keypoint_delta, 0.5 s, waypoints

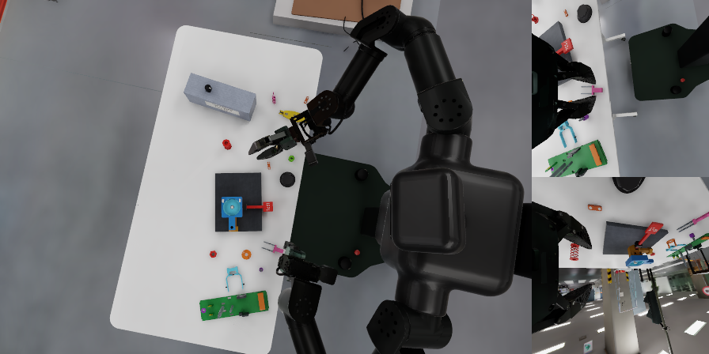R -46 1074 185, -87 28 -41, -32 -95 4, 83. L 70 1145 -151, -16 99 6, -31 1 -95, 31. Camera 1193, 1 99 11, 100 -1 0

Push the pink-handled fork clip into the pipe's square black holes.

R500501502498495501501504500 L493534502502500505499500496
